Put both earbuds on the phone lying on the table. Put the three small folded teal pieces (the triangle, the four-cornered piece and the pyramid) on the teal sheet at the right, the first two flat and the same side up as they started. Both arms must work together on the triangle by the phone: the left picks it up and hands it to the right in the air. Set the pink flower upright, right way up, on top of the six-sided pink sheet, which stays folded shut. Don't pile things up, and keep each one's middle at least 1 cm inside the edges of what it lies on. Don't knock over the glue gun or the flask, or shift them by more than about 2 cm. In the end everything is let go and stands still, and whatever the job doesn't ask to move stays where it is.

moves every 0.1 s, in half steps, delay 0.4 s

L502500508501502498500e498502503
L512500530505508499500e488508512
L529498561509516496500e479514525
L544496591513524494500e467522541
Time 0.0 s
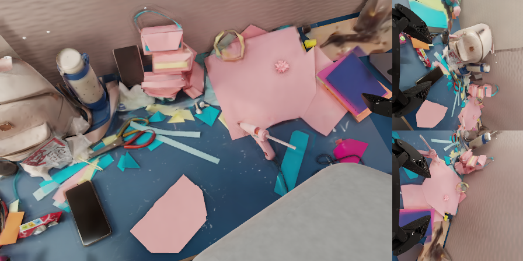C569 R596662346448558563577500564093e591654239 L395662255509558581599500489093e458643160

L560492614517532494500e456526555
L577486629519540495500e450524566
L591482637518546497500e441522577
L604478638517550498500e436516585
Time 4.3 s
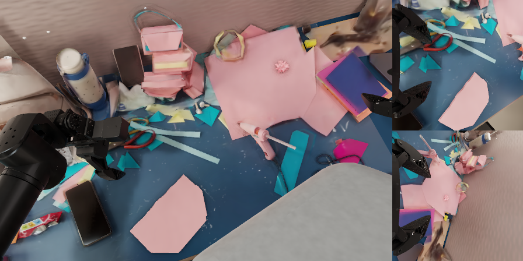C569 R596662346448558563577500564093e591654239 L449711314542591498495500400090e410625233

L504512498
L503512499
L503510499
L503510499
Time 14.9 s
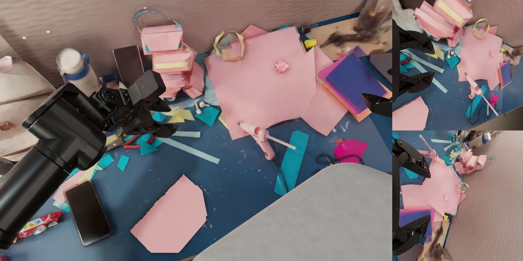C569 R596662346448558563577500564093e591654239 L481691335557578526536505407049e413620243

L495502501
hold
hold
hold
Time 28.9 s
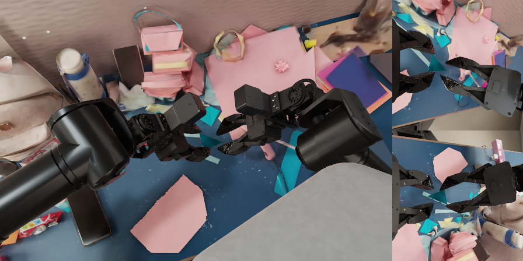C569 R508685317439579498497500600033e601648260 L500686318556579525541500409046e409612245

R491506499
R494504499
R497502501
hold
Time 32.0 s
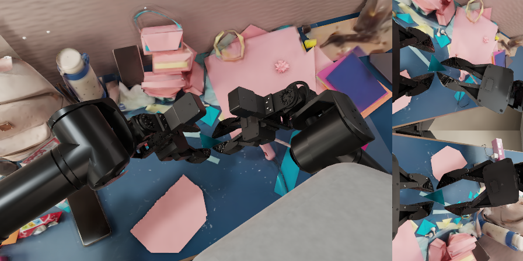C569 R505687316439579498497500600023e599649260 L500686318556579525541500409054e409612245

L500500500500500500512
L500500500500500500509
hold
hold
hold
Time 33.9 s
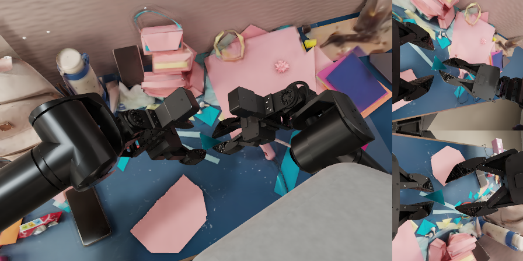C569 R505687316439579498497500600023e600648260 L497678316556579525541500409065e406608243

R622524611500512496500e533484508
R671518640499518497500e542476511
R692504636502520501500e545474510
R676492608503518502500e540476507
R619490563501512503500e526484504
R552496526499506502500e511494502
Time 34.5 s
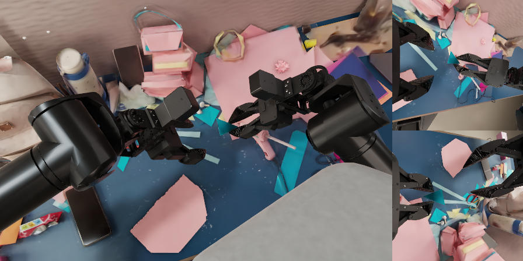C569 R521690331439579501500499600023e604647260 L497678317556579525541500409065e406608243

R511500504
hold
hold
hold
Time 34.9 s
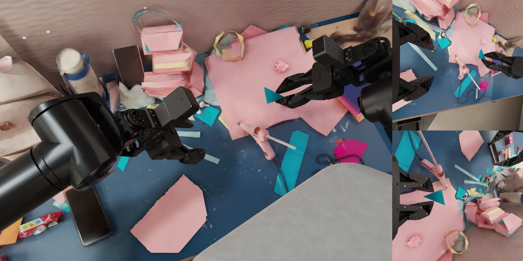C569 R550689350439579508510497599023e610643262 L497678317556579525541500409065e406608243

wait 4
R511512490e504504486
R541548466499502502500e512510452
R580588431497506501500e519514412
R611608403492510498500e525508390
R611596398492510498500e524500396
R581564425495508497500e518494427
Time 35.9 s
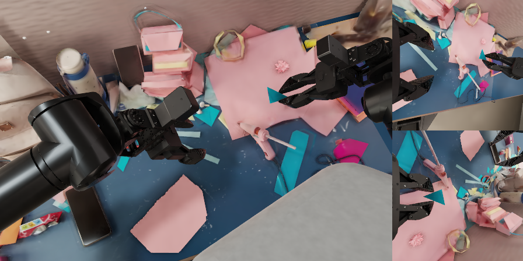C569 R552690349438578509510497599023e611643259 L497678317556579525541500409065e406608243

R538530462e508496467
R508508491
hold
hold
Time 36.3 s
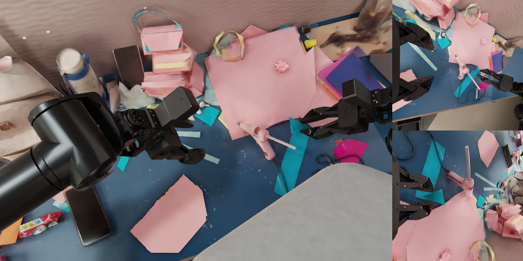C569 R571707333439579510514499599023e615644242 L497678317556579525541500409065e406608243

hold
R496512495
R495524492
R495530488
R497524489
R500522493
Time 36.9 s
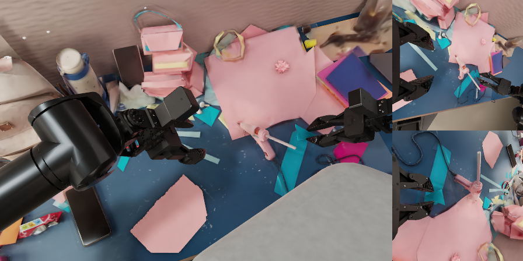C569 R574710330440579510516499599023e616644239 L497678317556579525541500409065e406608243

R501524494
R500518496
R500510500
R500508500
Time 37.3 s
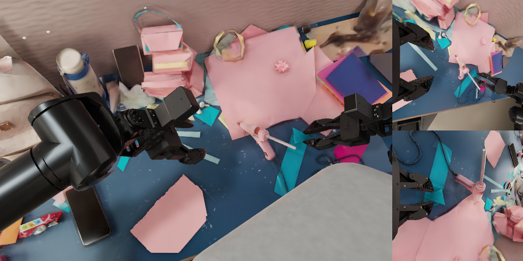C569 R573714329440579510516499599023e615644238 L497678317556579525541500409065e406608243

R500506500500500500514
R500504500
hold
R498502499500500500495
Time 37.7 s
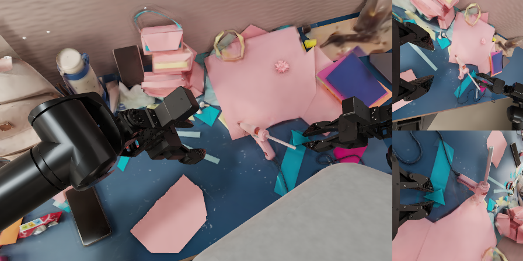C569 R573716328440579510516500599023e615645238 L497678317556579525541500409065e406608243

R498502499500500500492
R499502497500500500493
hold
hold
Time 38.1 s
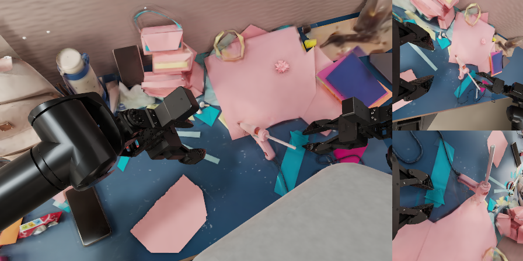C569 R573717328440579510516499599034e615645238 L497678317556579525541500409065e406608243

hold
hold
R500500500500500500504
hold
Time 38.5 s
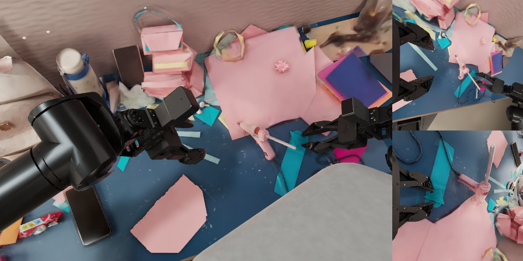C569 R573717328440579510516499599028e615645238 L497678317556579525541500409065e406608243

hold
hold
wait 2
R502496501
R502494501
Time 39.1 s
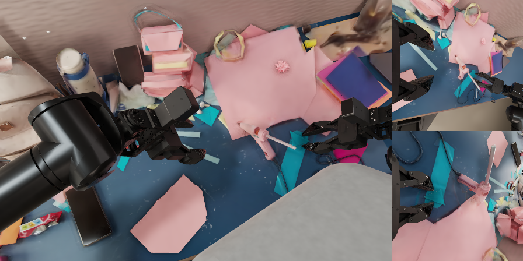C569 R573717328440579510516499599031e615645238 L497678317556579525541500409065e406608243

R500484500
R500476500
R502470501500498500527
R502468501500498500527
R503472502500500500521
R502484501500500500508
R503494499
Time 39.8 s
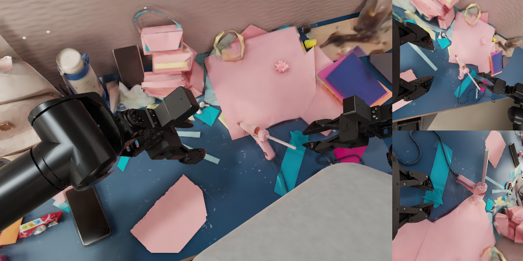C569 R572714328440579510515500599034e615644238 L497678317556579525541500409065e406608243

hold
hold
hold
hold
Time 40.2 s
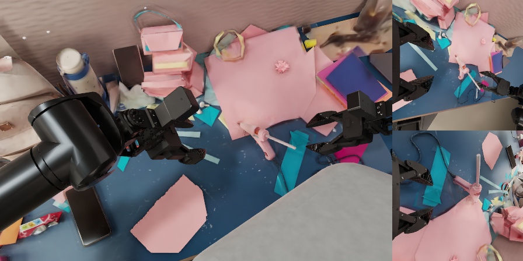C569 R572710328440579510515500599057e616644237 L497678317556579525541500409065e406608243

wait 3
L503500506501498498500e503504499
L509504524504492498500e510514503
L518508548509484496500e522528510
L528512567511476493500e533540515
L531516581512470491500e544550516
L529524589511462490500e553558517
L524530589509456489500e560564512
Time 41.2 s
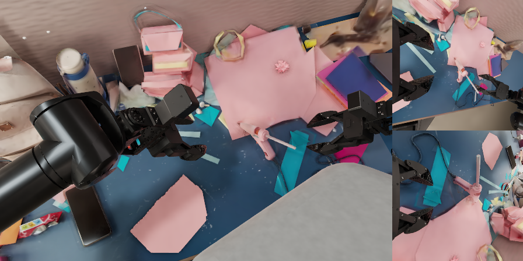C569 R573709328440579509515500599057e616644237 L498679321555578530545502411065e408610244

L515540581504452489500e568568507
L505552566499450490500e572568500
L495564548495448492500e575566495
L490572529491450495500e573562490
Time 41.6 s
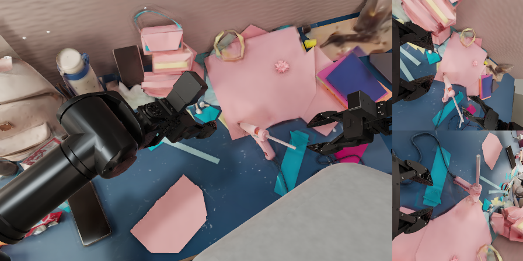C569 R573709328440579509515500599057e616644237 L502682339549571550566507425065e416620247

L488578509486454496500e571554486
L488576493485458498500e565544485
L490566482487464499500e554536483
L494554478488474497500e541526485
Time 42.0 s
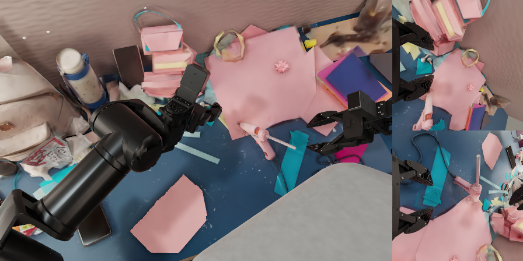C569 R573709328440579509515500599057e616644237 L500692352530569566589504454065e430633247

L499534486492486498500e526514492
L501514494496494500500e511506497
hold
hold
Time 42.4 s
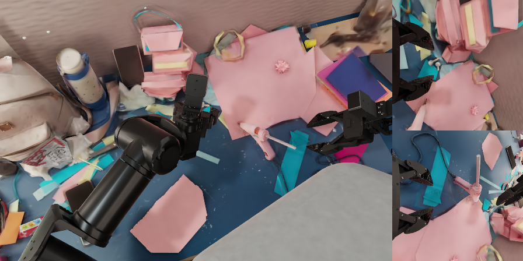C569 R573709328440579509515500599057e616644237 L497706351512575565598501480065e442641244

hold
hold
L500506507500500500463
L501512514500500500463
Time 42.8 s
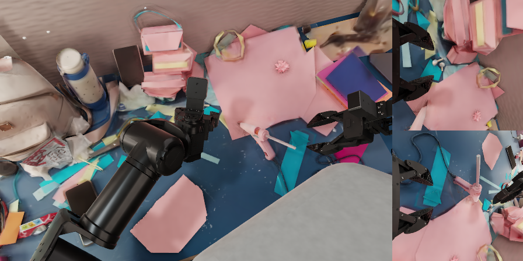C569 R573709328440579509515500599057e616644237 L497709350510577563599500485065e444642244

L501514519500500500471
L503516518500500500489
L502520513
L502522504e497492510
L501522498e493492508
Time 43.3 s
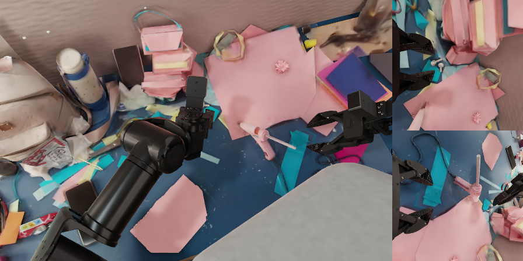C569 R573709328440579509515500599057e616644237 L497711352509577563599500485035e445642245

L496518500
L498514499
L501508498
L503504499500502500494
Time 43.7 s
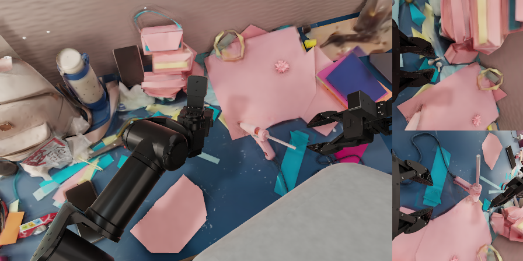C569 R573709328440579509515500599057e616644237 L498715354510577563599499485029e447641247

L503502499500502500494
L501500498500500500490
L501500498500500500492e489492507
L501500498500500500489e489492507
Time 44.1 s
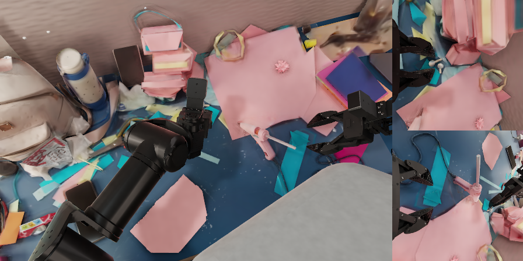C569 R573709328440579509515500599057e616644237 L497717354509577563599500485028e446641247

L495500501501500503492
L497500501500500500495
L501500498500500500495
L501500498500500500495
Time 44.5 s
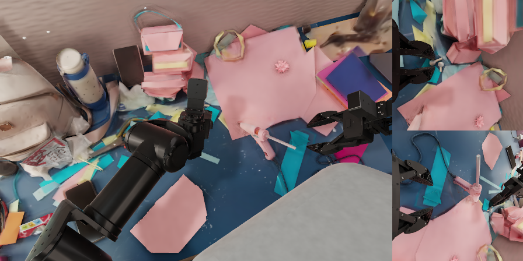C569 R573709328440579509515500599057e616644237 L498717353510577563599499485018e446640248

L500500500500500500505
hold
L500494500
L500488500
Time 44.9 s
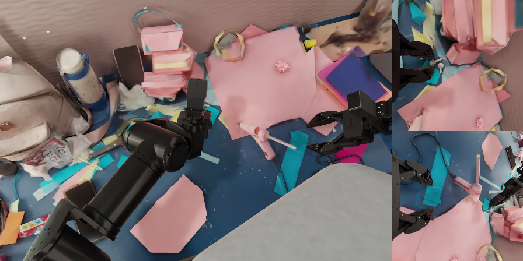C569 R573709328440579509515500599057e616644237 L497717353509577563599500485016e445640248

L499478502
L498470503
L500466504
L501466503
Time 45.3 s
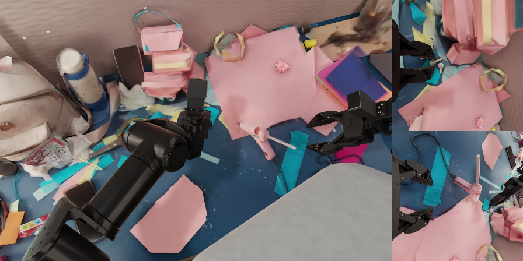C569 R573709328440579509515500599057e616644237 L497716353509577563599500485016e445639248

L501480503e487490506
L499492502e490492506
hold
hold
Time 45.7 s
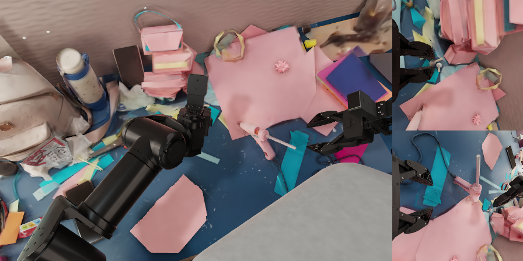C569 R573709328440579509515500599057e616644237 L497711353509577563599500485016e443639249

hold
hold
L505498499501500498500e502502497
L517494494501500494500e504510489
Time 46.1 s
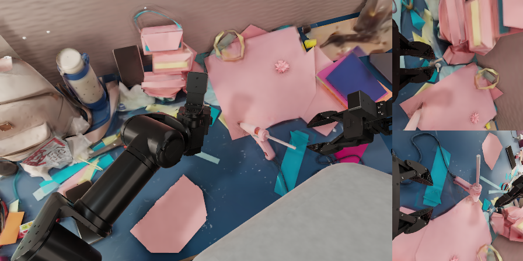C569 R573709328440579509515500599057e616644237 L497710353509577563599500485016e442638249

L530488485501500487500e509522477
L541482478501500482500e514532464
L540476475502496478500e519538451
L530470473504492474500e522544439
L506466471505488475500e523546425
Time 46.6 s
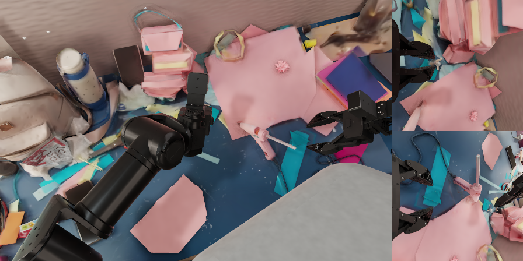C569 R573709328440579509515500599057e616644237 L499709353511576564599498485016e443639247

L477470468504484477500e525546415
L444476465503478479500e530542406
L408486460502472485500e530536397
L375500445501466491500e530530390
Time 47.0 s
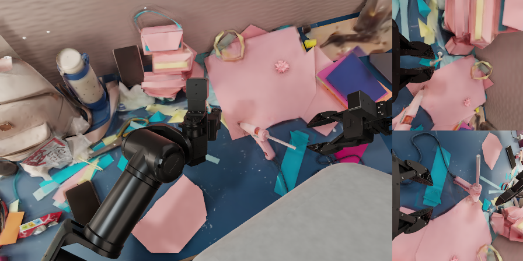C569 R573709328440579509515500599057e616644237 L505703348520572566598484488016e446646237

L348512427499464497500e531522384
L330526407494462503500e531512384
L319532386490462508500e530502386
L319530370489462515500e528494389
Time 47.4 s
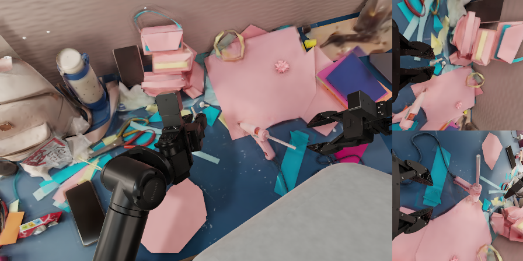C569 R573709328440579509515500599057e616644237 L491699340517568571596473502016e452654219

L326528358485466517500e526486397
L344520355484470519500e523482409
L364512364484474519500e521480422
L393506382486480515500e519480437
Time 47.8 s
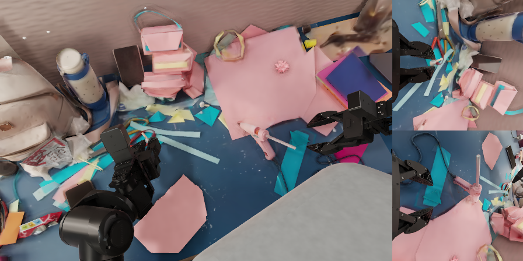C569 R573709328440579509515500599057e616644237 L457703321496571570594478528016e457656197

L421500409488484512500e513484454
L455500443493490508500e507490472
L483500478e505494487
L497502494
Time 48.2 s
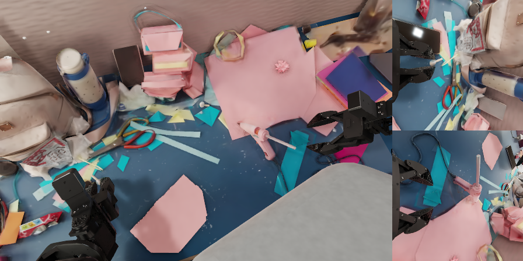C569 R573709328440579509515500599057e616644237 L428707294473576560588494547016e461653179

hold
hold
hold
L499512497
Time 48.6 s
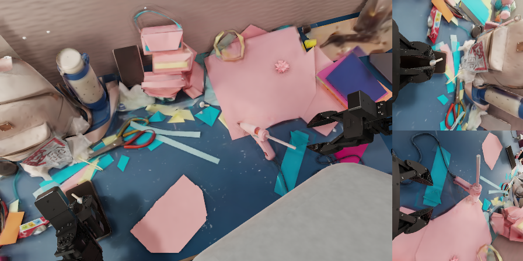C569 R573709328440579509515500599057e616644237 L419707285466577555585501552016e463651174

L501524498
L504532498e469492486
L504522498e460490486
L499522495
L501522498
L504518498
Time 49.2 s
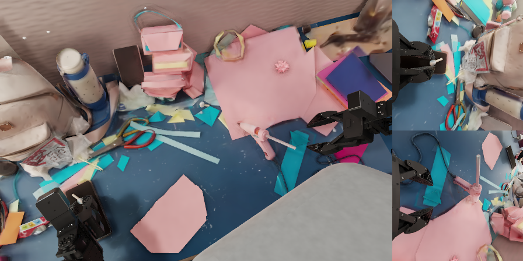C569 R573709328440579509515500599058e616644237 L419709285466576555585500553016e462651173

L502510497e468492491
L501508498e462490489
L498508496497502501514
L502506497
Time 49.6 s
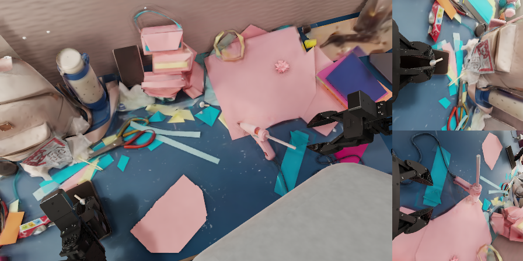C569 R573709328440579509515500599058e616644237 L419713285466576555585500553016e457649171

hold
L498500499500500500494
L500500500500500500491
L500500500500500500493
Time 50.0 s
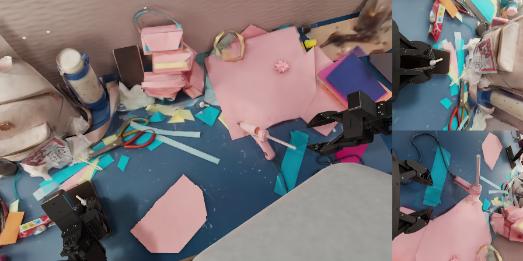C569 R573709328440579509515500599058e616644237 L419714284466577555585500552022e453648170

hold
hold
hold
hold
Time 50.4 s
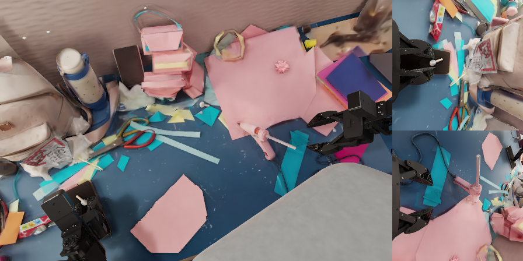C569 R573709328440579509515500599058e616644237 L419714284466577555585500552022e453648170

L500500500500500500508
L500502500500500500508
L500502500500500500506
hold
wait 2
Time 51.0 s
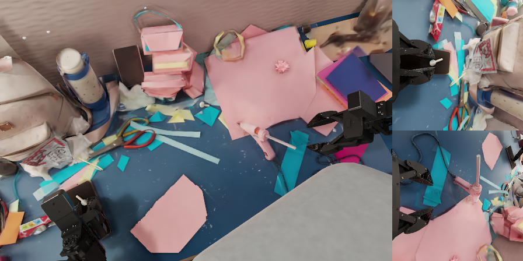C569 R573709328440579509515500599058e616644237 L419714284466577555585500552024e453648170

hold
L500496500
L500494500
L498482499
L498474499e480494495
L497470501e477494496
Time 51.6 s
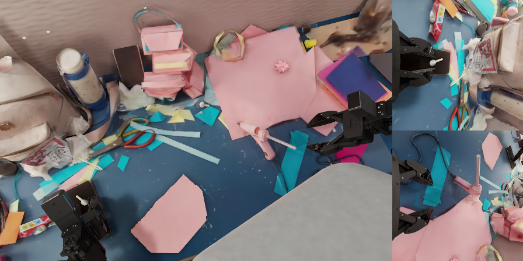C569 R573709328440579509515500599058e616644237 L419714284467577555585500552028e453648170

L496470500
L497468501
L495474501
L496484502
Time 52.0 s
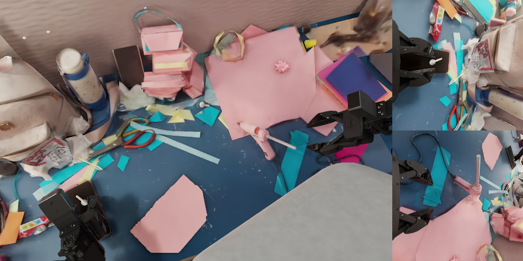C569 R573709328440579509515500599058e616644237 L420711284467577555585500552028e451648170

L497494501e489496498
Le489496498
hold
hold
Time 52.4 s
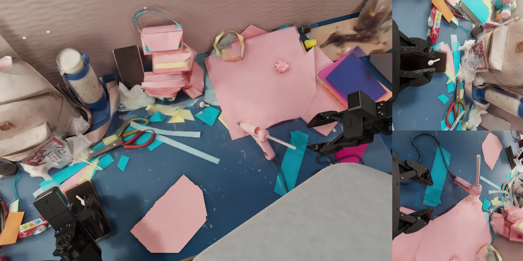C569 R573709328440579509515500599058e616644237 L419706284467577555586500552028e450647170

hold
L508502507501502498500e500502504
L526508531504506493500e497508517
L554512566509514489500e497516537
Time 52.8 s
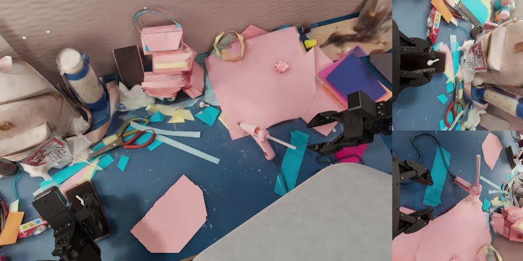C569 R573709328440579509515500599058e616644237 L419705284467577555585500552028e449647170

L584514598514520485500e494524557
L614512622517528480500e491526574
L639506638518536478500e489526589
L658496646519542479500e488522604
L677488646520548482500e488516616
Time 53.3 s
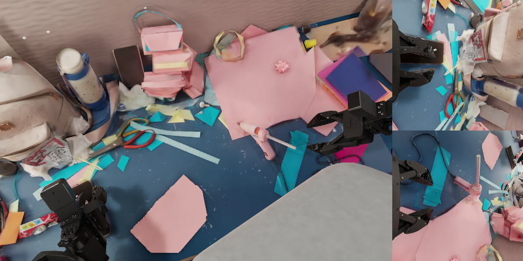C569 R573709328440579509515500599058e616644237 L427708293475576560589493546028e448649175

L683480635520554486500e485506624
L685476620517558491500e484496630
L675478601515560497500e484484634
L658484579514562504500e484470630
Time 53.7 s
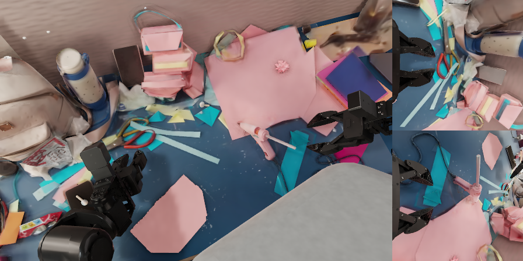C569 R573709328440579509515500599058e616644237 L456708320504569572595475519028e446654193

L629496557512562512500e483460624
L593504543509558519500e484450618
L555514532506554525500e485442609
L519520527504548528500e486438599
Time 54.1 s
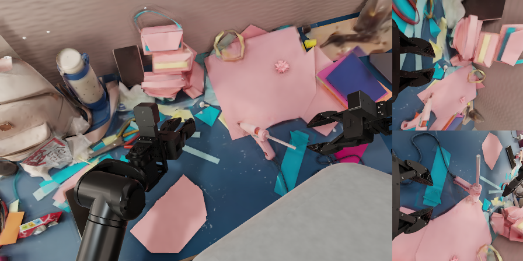C569 R573709328440579509515500599058e616644237 L492705343538559571592469476028e443652218

L485522526502542532500e489436586
L462518524501534531500e491438574
L448510525500526528500e493444559
L445506523499520525500e494452545
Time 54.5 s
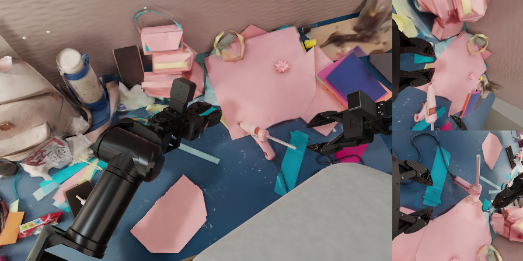C569 R573709328440579509515500599058e616644237 L509706350557562554577482439028e440642241

L452502518499514518500e497462533
L470500512500508512500e498476520
L485500505499504506500e499490509
hold
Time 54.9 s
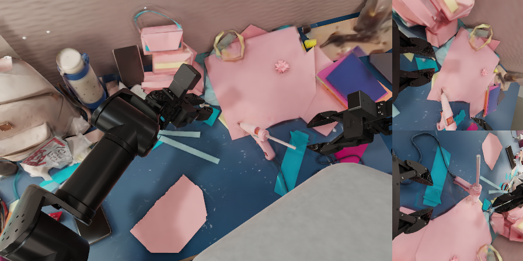C569 R573709328440579509515500599058e616644237 L502709354555573541563496423028e438631254

hold
hold
hold
hold
